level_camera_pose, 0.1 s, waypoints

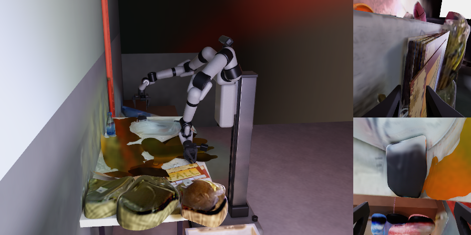R -263 716 2208, -5 100 -1, -98 -5 -21, 89. L 93 804 1500, 24 43 -87, 12 -90 -41, 25. Camera 840, 0 34 94, 100 0 0
R434679802495600499402495479089 L523701625524543413512410459025

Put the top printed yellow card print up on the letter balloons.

R434679802495600500403495478090 L524701624524543413511410458000
